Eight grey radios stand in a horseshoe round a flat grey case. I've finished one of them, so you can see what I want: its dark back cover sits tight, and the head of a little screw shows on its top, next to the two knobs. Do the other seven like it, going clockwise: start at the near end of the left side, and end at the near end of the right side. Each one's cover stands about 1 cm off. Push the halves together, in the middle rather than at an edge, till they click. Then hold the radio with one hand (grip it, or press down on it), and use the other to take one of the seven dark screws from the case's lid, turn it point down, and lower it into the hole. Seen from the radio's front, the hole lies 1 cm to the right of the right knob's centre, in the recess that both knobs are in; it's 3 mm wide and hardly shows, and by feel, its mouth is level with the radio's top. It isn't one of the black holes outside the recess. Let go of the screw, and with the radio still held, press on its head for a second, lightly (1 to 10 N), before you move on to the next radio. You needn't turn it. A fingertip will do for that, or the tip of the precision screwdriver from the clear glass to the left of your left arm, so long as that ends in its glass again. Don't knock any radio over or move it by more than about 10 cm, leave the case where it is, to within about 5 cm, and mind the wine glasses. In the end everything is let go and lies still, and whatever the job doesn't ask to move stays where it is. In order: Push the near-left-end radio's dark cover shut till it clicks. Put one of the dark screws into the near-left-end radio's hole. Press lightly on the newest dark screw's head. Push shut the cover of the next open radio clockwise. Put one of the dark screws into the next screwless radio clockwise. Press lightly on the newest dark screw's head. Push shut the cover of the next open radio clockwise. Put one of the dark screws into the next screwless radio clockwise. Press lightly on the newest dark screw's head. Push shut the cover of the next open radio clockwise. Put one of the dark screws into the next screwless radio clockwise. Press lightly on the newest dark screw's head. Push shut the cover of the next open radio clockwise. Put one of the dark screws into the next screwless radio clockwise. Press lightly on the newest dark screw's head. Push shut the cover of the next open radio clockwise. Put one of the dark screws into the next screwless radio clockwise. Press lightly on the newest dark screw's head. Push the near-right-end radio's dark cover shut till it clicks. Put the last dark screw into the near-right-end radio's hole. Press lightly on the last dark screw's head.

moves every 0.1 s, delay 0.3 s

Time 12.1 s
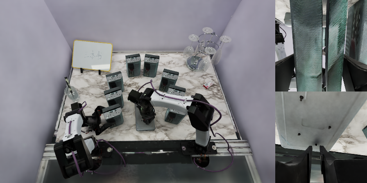C560 R512722326501600500594499534017 L464716329573564525466501594085

hold
hold
R501501500 L500501500499500500464
R501502501 L500501500499500500464
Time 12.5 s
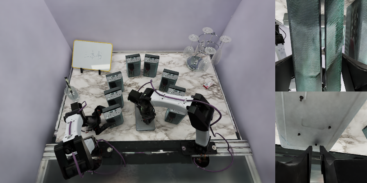C560 R512722326501600500594499534017 L463716330572564526466499594085

R500503501 L500501500499500500474
R500503501 L499501500499500501490
R499504501 L499501500499500501490
R499505501 L499501500499500501490
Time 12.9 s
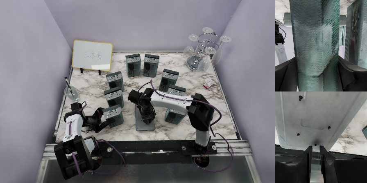C560 R512722326501600500594499534017 L464716329573564526466500594059

R499506501
R499507501
R499506500
R499504500
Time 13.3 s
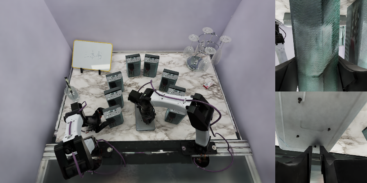C560 R512723326501600500594499534017 L464716329573564526466500594059

R499502501
hold
hold
hold
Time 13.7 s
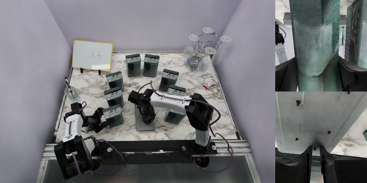C560 R512724326502600500594498534017 L464716329573564526466500594059

hold
hold
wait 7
R499501500500500500495
R499501500500500500495
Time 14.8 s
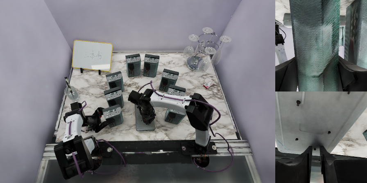C560 R512724326501600500594499534017 L463716330572564526466499594059

R499501500500500500494
R499501500500500500495
R499501500500500500495
R499501500500500500495
R498501499500500500495
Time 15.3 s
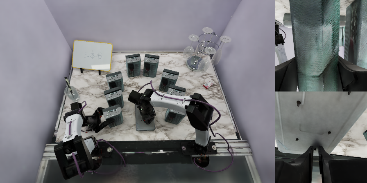C560 R512724326501600500594499534011 L463716330572564526466499594059

R497500499
R496500499
R496501499
R497500499
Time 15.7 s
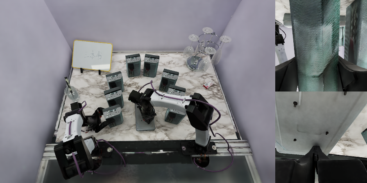C560 R513724327502600500594498534003 L463716330572564526466499594059

R497500499500500501507
R497500499
R497500500
R497500500
R498500501
R498500500
R498500500
R497500500
R498500500
R498500501
R498500501
R498500500
R497500500
R497494500
R498488501
R495479505508500504500
R494471510516499507500
R492462515523499509500
R492453519528499512500
R495450522529500512500
R497453523530500511500
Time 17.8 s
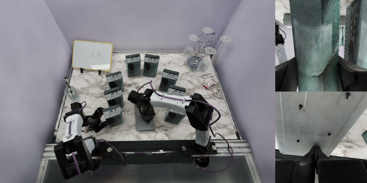C560 R511724328500600506594498535003 L463716330572564526466499594059

R496460525530500510500
R495464525530501510500
R493466525531500511500
R492465526532500511500
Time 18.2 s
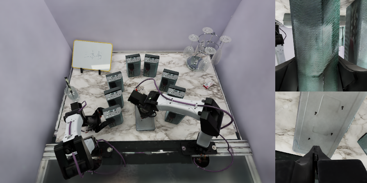C560 R507714333487594531593501537003 L463716330572564526466499594059

R489462525533499512500
R487460525533499513500
R485455523533499514500
R484450521533499515500
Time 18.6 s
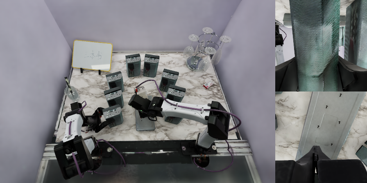C560 R503710338479582553592499538003 L463716330572564526466499594059

R481439516533500516500
R480432512532500516500
R486438509525501513500
R487438506523501513500
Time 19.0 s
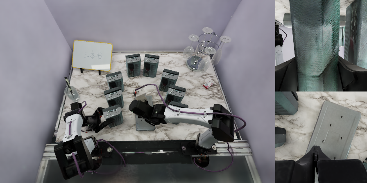C560 R498706342469563571591498541003 L463716330572564526466499594059

R488440503521501513500
R486440499520500513500
R481443493515498511500
R477446489511497509500
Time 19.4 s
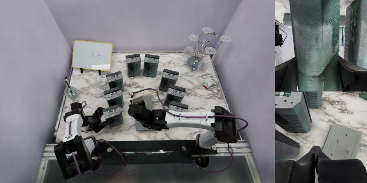C560 R490694343461542582590499543003 L463716330572564526466499594059

R472449487507496508500
R476456491505497507500
R476473488504499504500
R478487487504502501500
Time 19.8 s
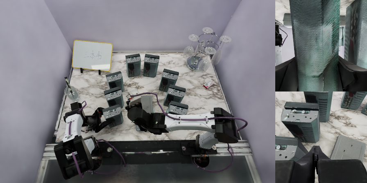C560 R483684340455529584588501547003 L463716330572564526466499594059

R476493486504503500500
R478492486504503501500
R485487491503503502500
R493482498503504503500
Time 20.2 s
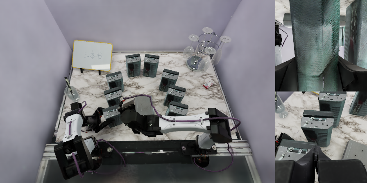C560 R473681335451525584587502550003 L463716330572564526466499594059

R498481503502504503500
R502484505502504503500
R502487505501503502500
R502489505501503501500
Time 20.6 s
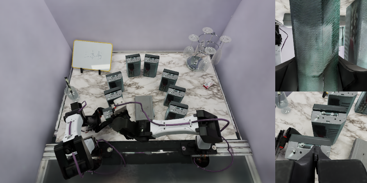C560 R467685332452525584587499550003 L463716330572564526466499594059

R502490505501503501500
R502489504501502501500
R502487504501502502500
R502485504501502502500
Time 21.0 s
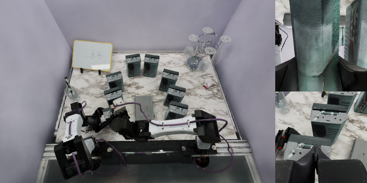C560 R467687332453526585587497549003 L463716330572564526466499594059

R502486504501502502500
R502486504501502502500
R502485504501502502500
R503483504501502502500
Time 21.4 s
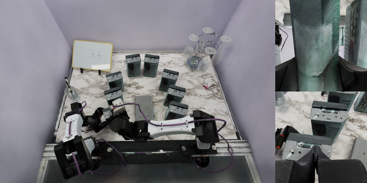C560 R467688332454526585587496549003 L463716330572564526466499594059

R503483504501502503500
R503483504501502503500
R503483504501502503500
R502483504501502503500
R503484504501502502500
R503487503
R504492502
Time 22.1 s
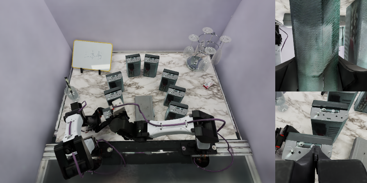C560 R466688332454526585587496549003 L463716330572564526466499594059

R505495501
R503495500
R502495500
R501497500
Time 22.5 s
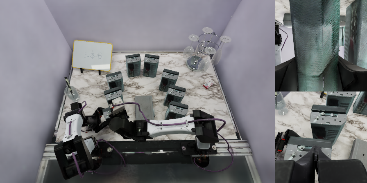C560 R466686333455525586588497547003 L463716330572564526466499594059

hold
R500502500
R500502500
R500502500
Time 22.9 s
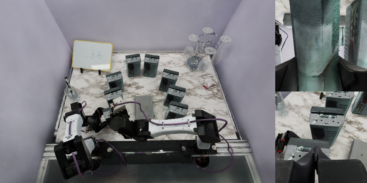C560 R467684333455525586588497547003 L463716330572564526466499594059

R499502500
R499502499
R499502499
R499502499
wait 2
R498505501
R497507503
R497508503
R497509503
R497510502
R497512500
R497513500
R498515500
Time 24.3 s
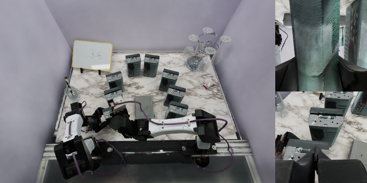C560 R467684334455524586589498546003 L463716330572564526466499594059

R498517500
R498518500
R499520500
R499521500500499497500
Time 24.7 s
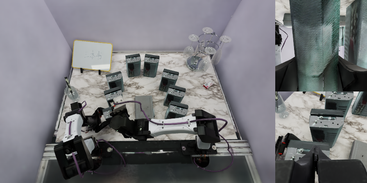C560 R467684334455523586589499546003 L463716330572564526466499594059

R499521500500499497500
R499521500500499497500
R499520500500499496500
R499520500500499496500
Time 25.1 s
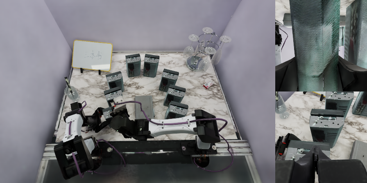C560 R467684334455523586589500546003 L463716330572564526466499594059

R499520500500499496500
R499520500500499496500
R499520500500499496500
R499520500500499495500
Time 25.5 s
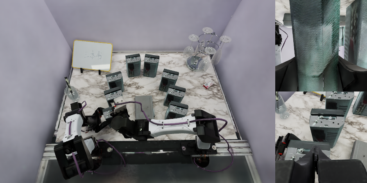C560 R467684334455523586589501546003 L463716330572564526466499594059

R499518500500499495500
R499513500500499497500
R499505500
hold
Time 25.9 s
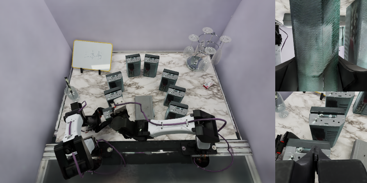C560 R467687334455523586589499546003 L463716330572564526466499594059

hold
hold
R499500498
R499501496
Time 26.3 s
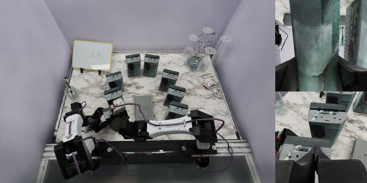C560 R466689334455524586588497547003 L463716330572564526466499594059

R499501497
R499501497
R499501497
R499501497
R499501497
R499501497
R500500497
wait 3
R501499500500501500514
R501499500500501500512
R501498500500501500509
R500497500
R499495500
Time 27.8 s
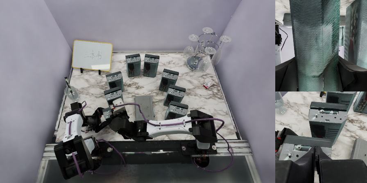C560 R466690334455524586588497547010 L463716330572564526466499594059

R497493500
R497493500
R497493500
R497493500
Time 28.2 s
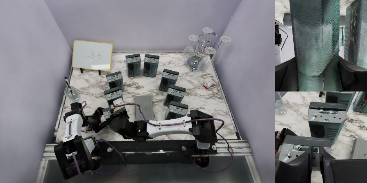C560 R467690334456524586589497546015 L463716330572564526466499594059

R496493500
R496493500
R497495500
R499497500
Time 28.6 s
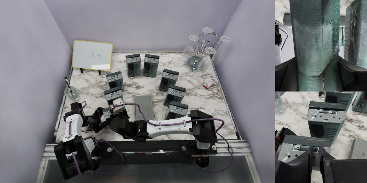C560 R467690334456525586589496546015 L463716330572564526466499594059

hold
hold
R502500502
R504500504
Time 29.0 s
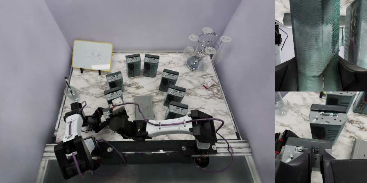C560 R466688334456524586589497546015 L463716330572564526466499594059

R505500505
R504500504
R503500502
R503500502
R503500501
R503500502
R503500502
R503500501
R502497501
R501495501
R501494501
R501494501
R501495500
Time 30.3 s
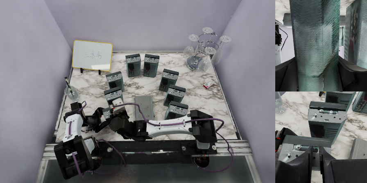C560 R467690334456525586588496547015 L463716330572564526466499594059

R500498500
hold
hold
hold
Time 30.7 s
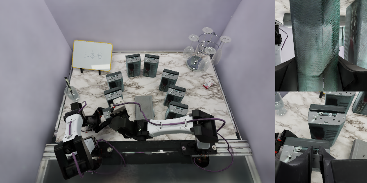C560 R467688335455524586588497547015 L463716330572564526466499594059

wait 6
R500502500500500499486
R500501500500500500486
R500502500500500500492
R500502500
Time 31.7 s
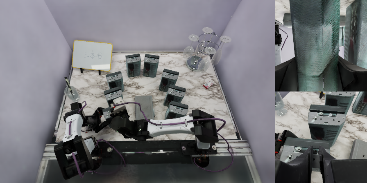C560 R467688334455524586588497547011 L463716330572564526466499594059

R500504500
R500506500
R500508500
R500509500
R500509500
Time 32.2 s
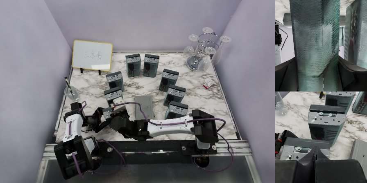C560 R467688334455524586588498547000 L463716330572564526466499594059

R500510500
R500508500
R499507500
R499506500
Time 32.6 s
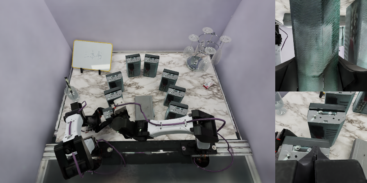C560 R467689334455524586588498547000 L463716330572564526466499594059

R500506500
R500506500
R500506500
R500506500
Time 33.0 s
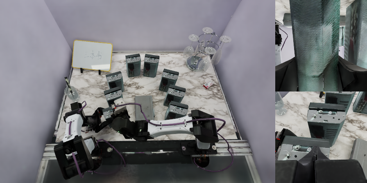C560 R467689334455523586588498547000 L463716330572564526466499594059

R500506500
R500506500
R500506500
R500505500
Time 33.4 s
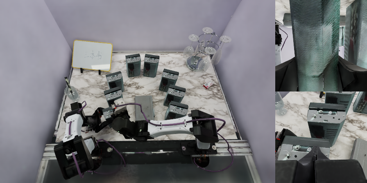C560 R467690334455523586588499547000 L463716330572564526466499594059

R500505500
R500505500
R500505500
R501505500
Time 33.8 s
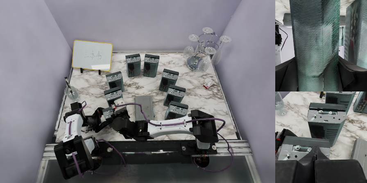C560 R467690334455523586588499547000 L463716330572564526466499594059

R501505500
R501505500
R501505500
R501505500
R501505500
R501505500
R501505500
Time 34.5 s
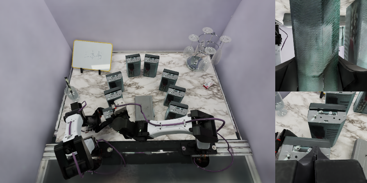C560 R467690335455523586588499547000 L463716330572564526466499594059

R501504500
R501504500
R501504500
R501504500
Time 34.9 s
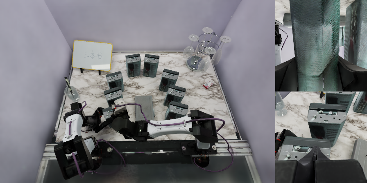C560 R467690335455523586588499547000 L463716330572564526466499594059

R501504500
R501504500
R501504500
R501503500
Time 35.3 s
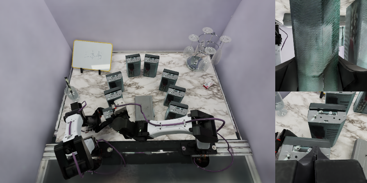C560 R467690335455523586588499547000 L463716330572564526466499594059

R501490500 L500500500500500500516
R501477500 L500500500500500500516
R501462500 L500498501501500500514
R501449500 L501491504503500498500
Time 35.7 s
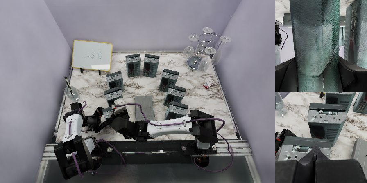C560 R467690335455523586588499547000 L463716330572564526466499594060

R500444501500501504500 L501489505503500497500
R504438506495502510500 L501482505503500497500
R512437511490504513500 L501475505503500497500
R522443517484507514500 L501462505503500497500
